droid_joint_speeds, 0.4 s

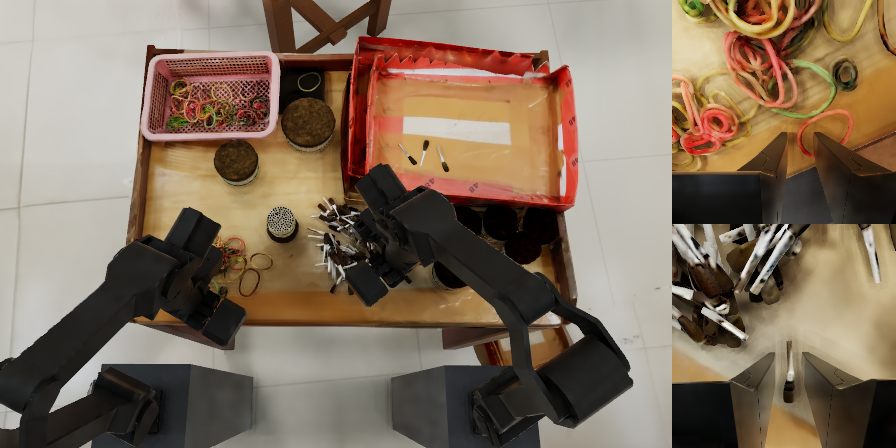R joints 32 96 54 -49 0 -7, 227 -130 12, 0 0 -100, 62 -78 0, 17. L joints -25 75 35 -51 0 5, 159 198 13, -1 1 -100, -49 -87 0, 17. Camera 28 -15 882, 30 -1 -95, 0 -100 2

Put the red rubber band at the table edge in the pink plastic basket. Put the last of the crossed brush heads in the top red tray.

[0.01, -0.01, 0.01, -0.01, 0.01, 0.02, 0.98, 0.01, 0.00, -0.01, 0.01, 0.01, 0.01, 1.00]
